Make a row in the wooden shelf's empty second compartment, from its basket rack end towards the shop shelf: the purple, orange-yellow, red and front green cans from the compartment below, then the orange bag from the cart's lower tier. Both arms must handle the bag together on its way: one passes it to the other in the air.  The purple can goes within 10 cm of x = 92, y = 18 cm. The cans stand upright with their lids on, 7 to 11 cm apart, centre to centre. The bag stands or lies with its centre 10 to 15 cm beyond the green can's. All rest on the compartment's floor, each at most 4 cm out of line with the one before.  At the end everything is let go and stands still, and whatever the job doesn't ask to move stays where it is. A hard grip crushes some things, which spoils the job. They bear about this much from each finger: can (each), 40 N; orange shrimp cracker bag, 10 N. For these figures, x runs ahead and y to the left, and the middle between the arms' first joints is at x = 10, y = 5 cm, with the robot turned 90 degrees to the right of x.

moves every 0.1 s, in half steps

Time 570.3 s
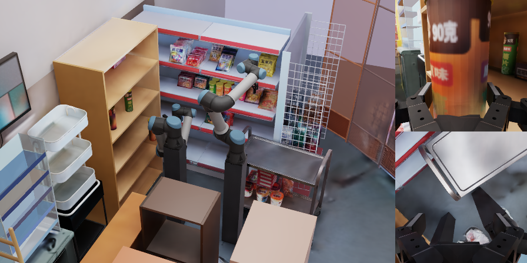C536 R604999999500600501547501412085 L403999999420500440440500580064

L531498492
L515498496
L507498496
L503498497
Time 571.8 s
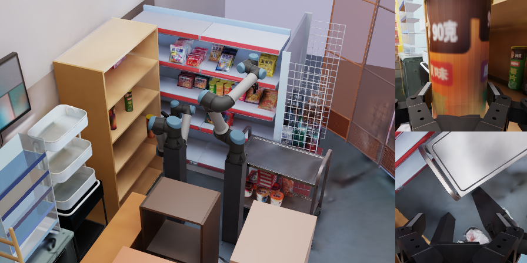C536 R604999999500600501547501412085 L399999999420500440440501580064

L451384430
L450380426
L444366419
L440354412
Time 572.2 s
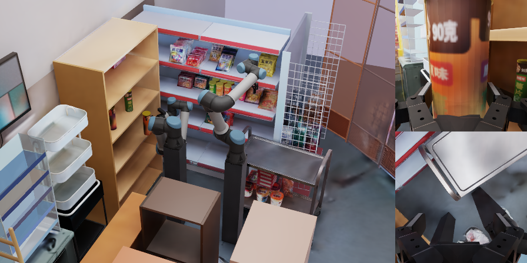C536 R604999999500600501547501412085 L393999999420500440440501580064

L453386431
L451384430
L450380426
L444366419
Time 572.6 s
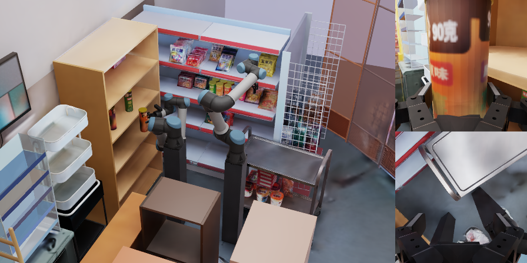C536 R604999999500600501547501412085 L387999999420500440440501580064

L440354412
L453386430
L451384428
L448380427
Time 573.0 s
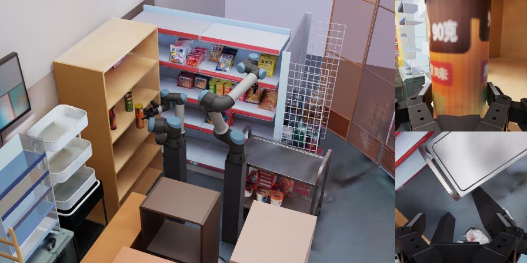C536 R604999999500600501547501412085 L380999999420500440440501580064

L436380430502504500490
L423382435
L426410453502506500490
L432434470502508500490
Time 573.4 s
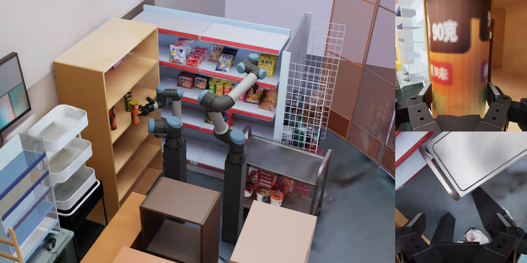C536 R604999999500600501547501412085 L372999999419500441441500581064

L440456484500508500490
L449470495500508500490
L451482502500508500490
L452488506500508500490
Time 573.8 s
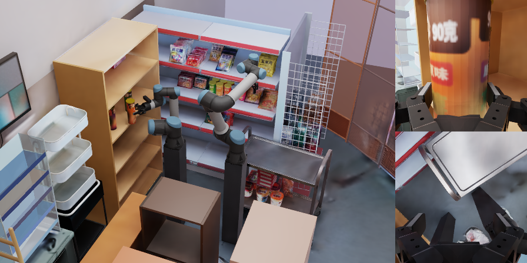C536 R604999999500600501547501412085 L366999999417500444444501583064

L451492511500508500490
L454492512500508500490
L452494514502508500490
L453496516502508500490
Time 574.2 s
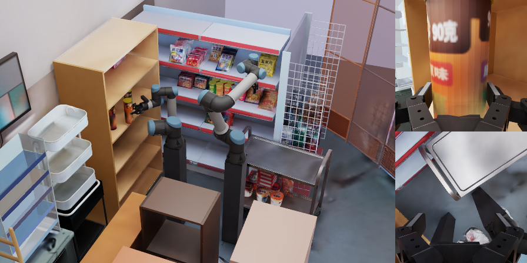C536 R604999999500600501547501412085 L360999999415500447447501585064

L451498517502508500490
L453498516502508501490
L453498516500508502490
L453498516500508502490
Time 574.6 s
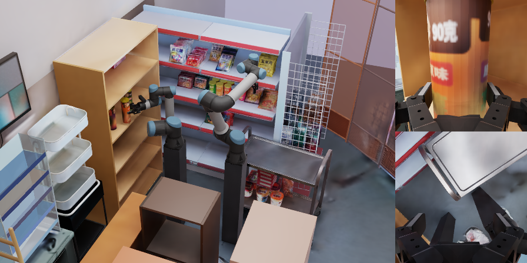C536 R604999999500600501547501412085 L355999999414500449449500586064

L451500517500508500490
L453500518500508500490
L453502518500508500490
L451502519500508500490
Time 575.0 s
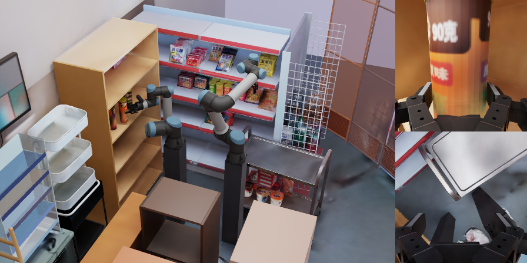C536 R604999999500600501547501412085 L349999999412500452452500588064

L451502519500508500490
L453502516500506500490
L455508516500506500490
L455514516
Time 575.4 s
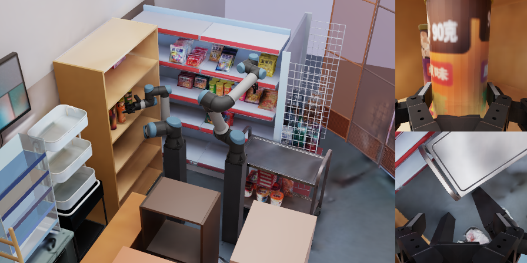C536 R604999999500600501547501412085 L344999999411500455455500589064

L455518516500506500490
L458520515
L464520513
L472520511
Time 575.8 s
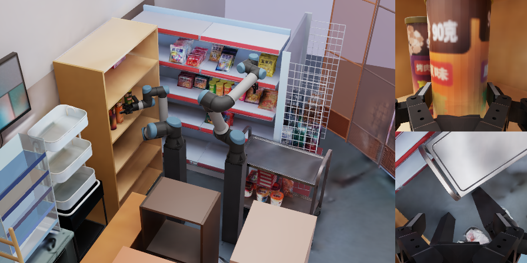C536 R604999999500600501547501412085 L339999999410500456456500590064

L480518509
L484516508
L489512507
L491510504
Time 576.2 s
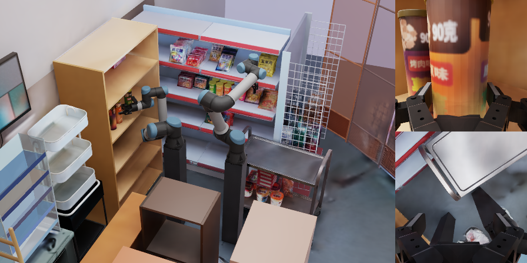C536 R604999999500600501547501412085 L337999999410500457457500590064

L495506503500502500518
L495504503500502500518
L497504503500500500518
L497502503500500500518
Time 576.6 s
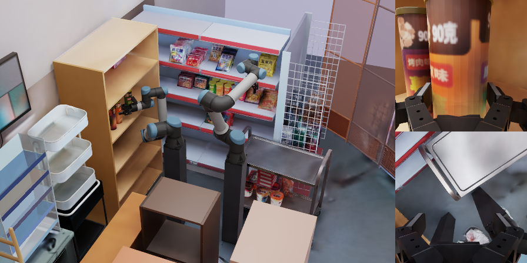C536 R604999999500600501547501412085 L337999999410500457457501590073

L511492510502500500516
L525482516
L557460531
L585440542
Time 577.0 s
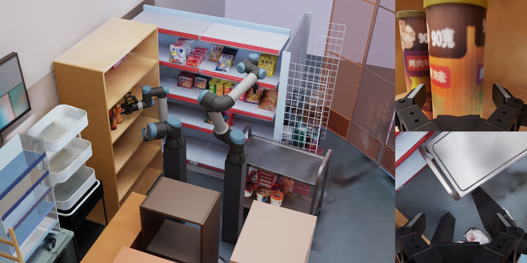C536 R604999999500600501547501412085 L339999999410500457457500590082

L612422552
L631410559
L605426547
L576446532
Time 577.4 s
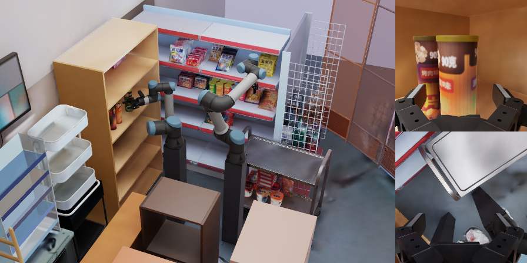C536 R604999999500600501547501412085 L352999999410500457457500590082

L544466520
L523482509
L512488505
L507492502
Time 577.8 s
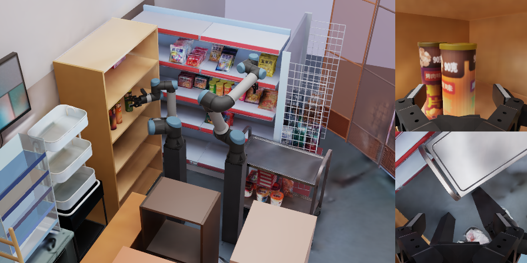C536 R604999999500600501547501412085 L356999999410500457457500590082

L504494501
hold
hold
hold
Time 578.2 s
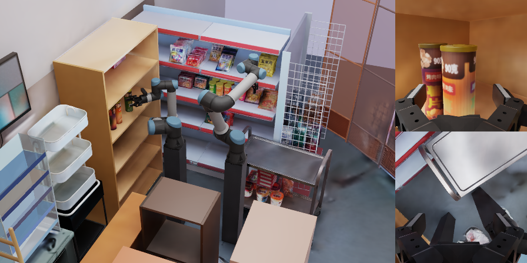C536 R604999999500600501547501412085 L357999999410500457457500590082

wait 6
L513520511498498500500
L549566537498492500500
L603630562500486500500
L661696578500478500500
L643672566500482500500
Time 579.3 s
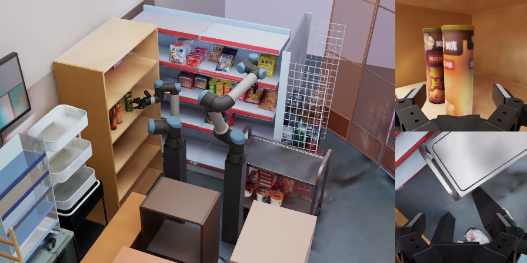C536 R604999999500600501547501412085 L366999999412500452452500588082

L673702555500478500500
L630650533500484500500
L639660520500484500500
L620636508500486500500
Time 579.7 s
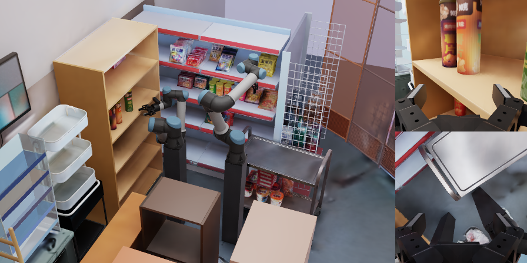C536 R604999999500600501547501412085 L384999999416500446446500584082

L590602504498490500500
L560568501498494500500
L533538500
L518520499
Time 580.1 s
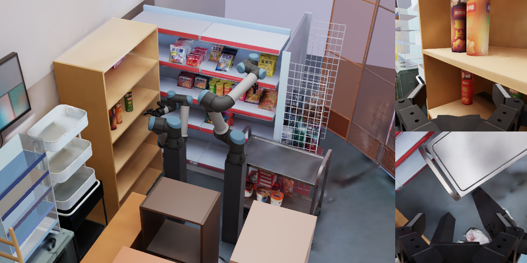C536 R604999999500600501547501412085 L392999999418500443443500582082

L510510499
L506504500
L504502501
hold
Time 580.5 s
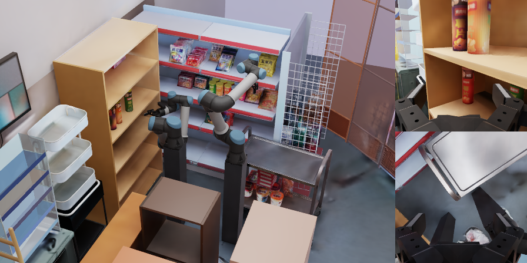C536 R604999999500600501547501412085 L393999999418500443443500582082

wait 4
L495506505500498500500
L485528522500492500500
L470562545500484500500
L447604565500476500500
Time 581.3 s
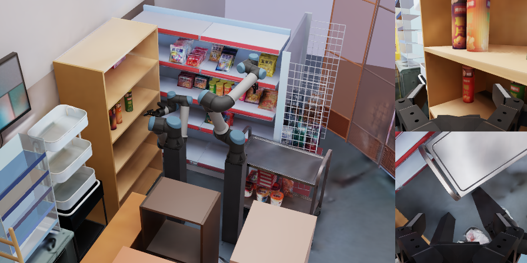C536 R604999999500600501547501412085 L392999999419500441441500581082

L423648578500468500500
L398688576500464500500
L380716562500462500500
L401674540500470500500
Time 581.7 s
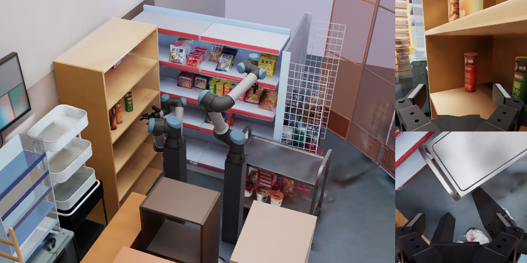C536 R604999999500600501547501412085 L382999999429500430430500571082

L400676522500472500500
L410660505500474500500
L425634499500480500500
L445598496500486500500
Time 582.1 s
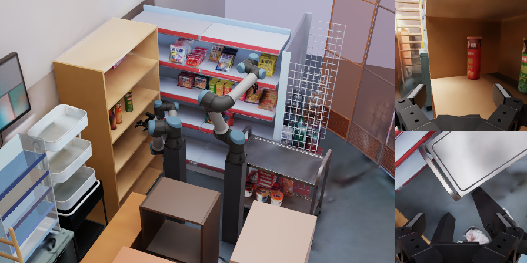C536 R604999999500600501547501412085 L371999999437500423423500563082

L466560494500490500500
L481534497
L489516497
L495508497
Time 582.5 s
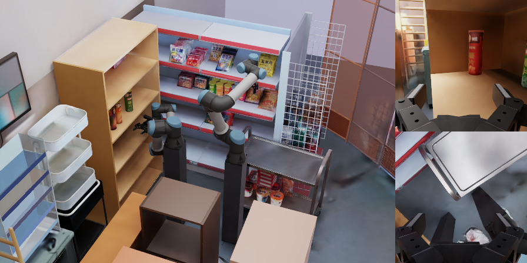C536 R604999999500600501547501412085 L368999999439500421421500561082

L497504497
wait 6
L482500494
L433500474
L362502438500498500500
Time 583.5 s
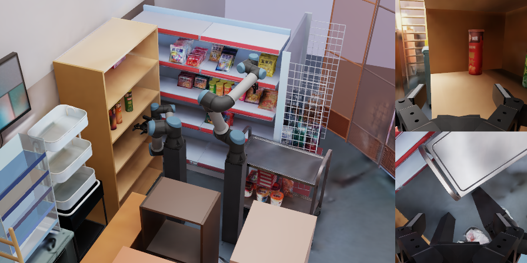C536 R604999999500600501547501412085 L365999999439500420420500561082

L288504391500494500500
L314504401
L274506360500494500500
L331504389
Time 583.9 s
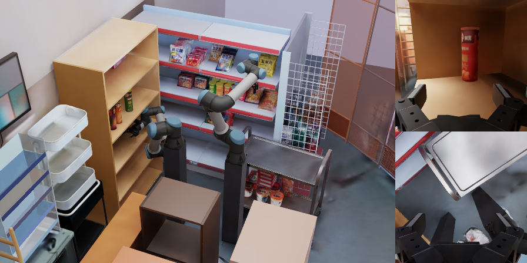C536 R604999999500600501547501412085 L342999999441500419419501559082

L298504348502494500500
L281506307502492501500
L322504337502494501500
L320504313500494502500
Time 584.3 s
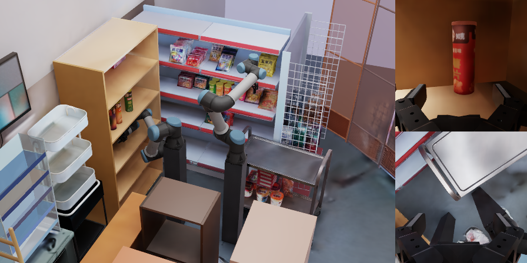C536 R604999999500600501547501412085 L318999999444500417417500556082

L342502318500494500500
L370500341
L408498385
L442498428
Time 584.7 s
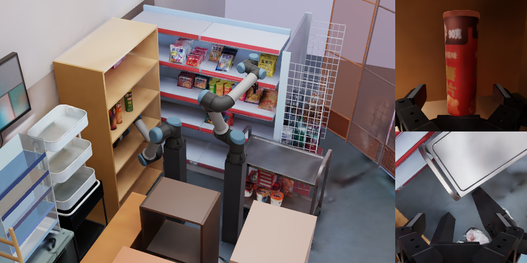C536 R604999999500600501547501412085 L303999999446500416416501554082

L468496463
L483496484
L490496494
L494494500
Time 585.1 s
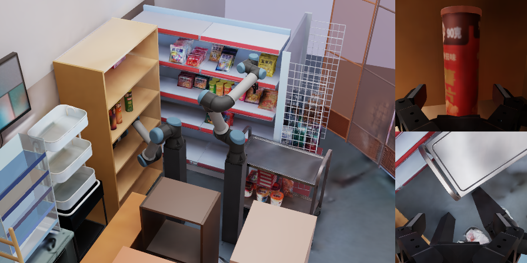C536 R604999999500600501547501412085 L300999999446500416416501554082

L495494503
L497496503
L499498504
hold
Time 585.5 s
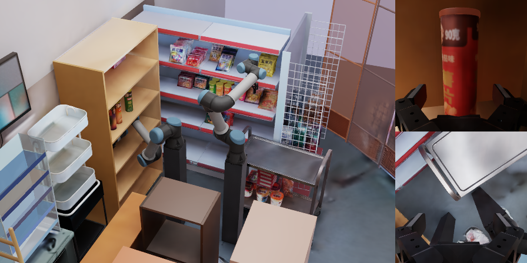C536 R604999999500600501547501412085 L299999999446500416416500554082

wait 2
L496502491
L489500480
L482500470
L482500472
L481500466
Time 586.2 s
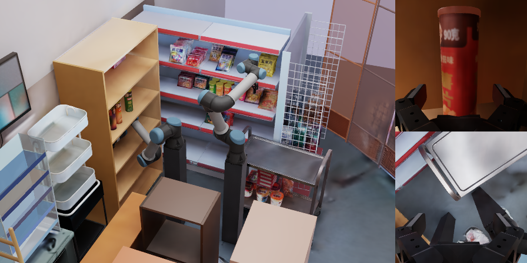C536 R604999999500600501547501412085 L298999999445500416416500555082

L478500464
L477500460
L478500462
L478500462
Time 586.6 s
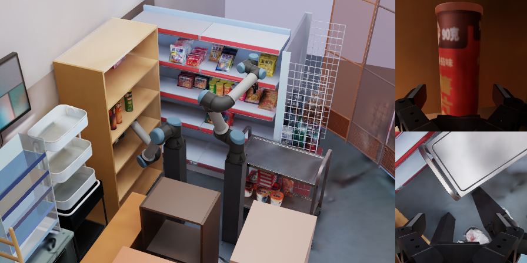C536 R604999999500600501547501412085 L295999999445500416416500555082

L475500461
L475500459
L476500463
L475500461
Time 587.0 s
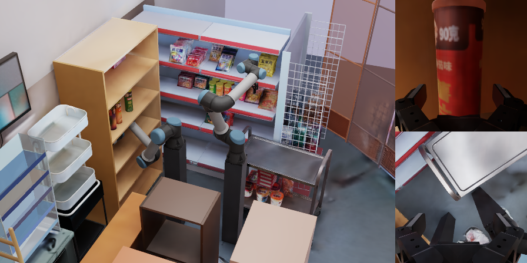C536 R604999999500600501547501412085 L292999999445500416416500555082

L478502462
L478502462
L478500464
L482500472
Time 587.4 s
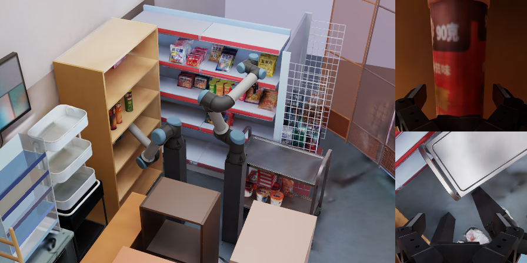C536 R604999999500600501547501412085 L290999999445500416416501555082

L485500475
L489500480
L492500486500500502474
L493500489500500502474
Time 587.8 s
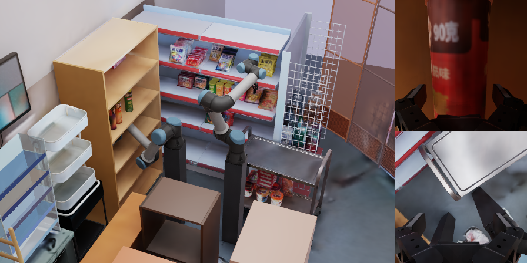C536 R604999999500600501547501412085 L288999999445500416416500555082

L496500493500500500474
L497500495
L499500494500500500482
L499500494500500500492
